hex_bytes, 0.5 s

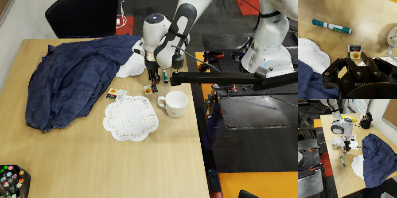R 18 899 830, -2 100 1, 29 2 -96, 43. Camera 951, 0 78 63, 100 0 0

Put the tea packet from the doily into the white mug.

7FD7FF7FF800800800855
